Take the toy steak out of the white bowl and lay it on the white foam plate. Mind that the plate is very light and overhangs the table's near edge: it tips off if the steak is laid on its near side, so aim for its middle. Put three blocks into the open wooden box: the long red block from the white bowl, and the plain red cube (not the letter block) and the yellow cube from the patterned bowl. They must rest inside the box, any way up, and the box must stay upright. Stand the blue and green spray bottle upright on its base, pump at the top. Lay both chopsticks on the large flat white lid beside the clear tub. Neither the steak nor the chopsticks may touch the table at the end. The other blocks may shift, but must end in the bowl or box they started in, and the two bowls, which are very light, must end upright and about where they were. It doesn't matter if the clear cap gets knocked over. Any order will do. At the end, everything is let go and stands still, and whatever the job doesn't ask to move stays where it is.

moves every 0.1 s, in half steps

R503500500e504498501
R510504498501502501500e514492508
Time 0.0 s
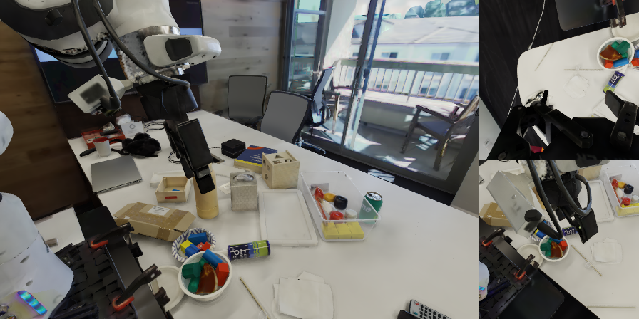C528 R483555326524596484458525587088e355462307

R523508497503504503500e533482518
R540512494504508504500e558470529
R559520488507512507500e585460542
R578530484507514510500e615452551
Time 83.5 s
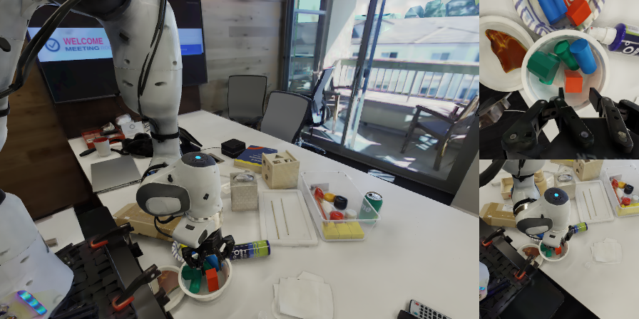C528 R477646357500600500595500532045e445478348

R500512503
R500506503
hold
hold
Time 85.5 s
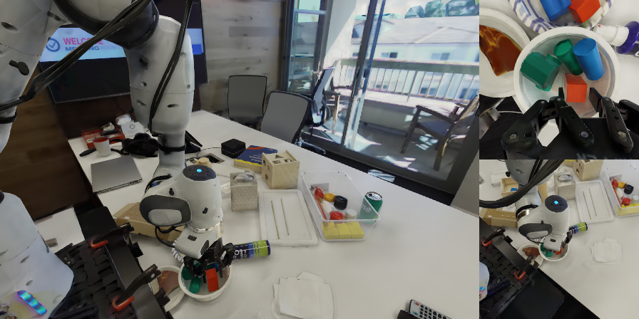C528 R477654358500600500594500534045e451486349

R501510501
R501506501
R503502503
R503502503500498500460
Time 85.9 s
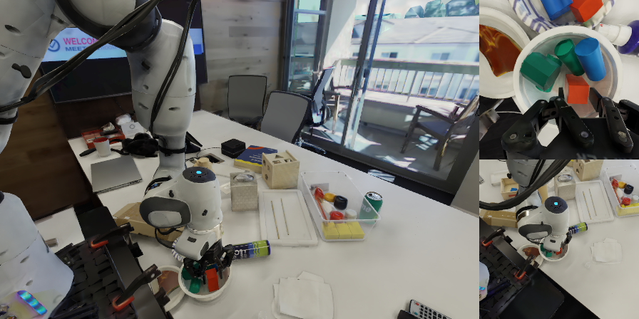C528 R477655357500600500594500534043e452487349

R503500503500498500460
R501502501500498500460
R501502501500500500468
R501502499499500501468
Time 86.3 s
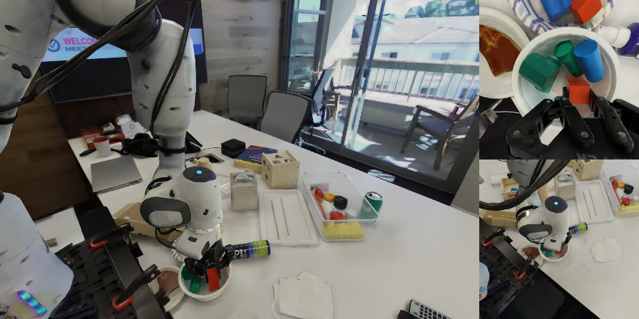C528 R477654358500600500593499536032e452487349

R501502499499502501468
hold
hold
hold
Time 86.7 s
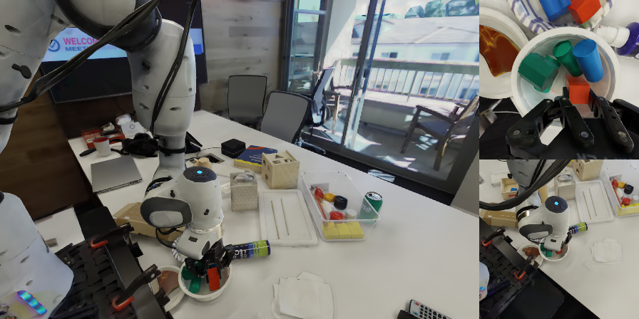C528 R477654358501600500594499535032e452487349

hold
hold
hold
hold
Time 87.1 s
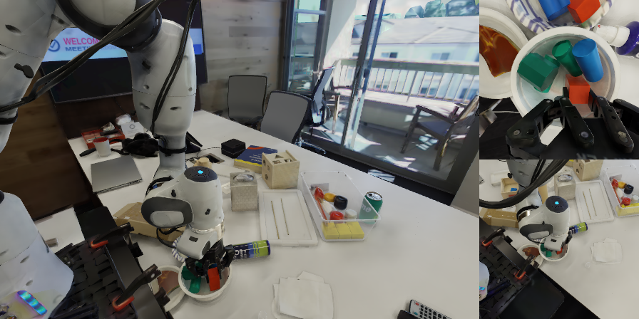C528 R477655358500600500594500535032e452487350

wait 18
R491490497
R487478496
R486460494
R486440494
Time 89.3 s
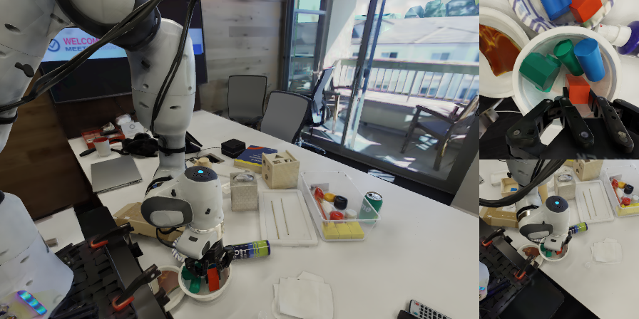C528 R476654357499600499594501535032e451486350

R487412496
R496384501
R482358519
R465340536503500494490
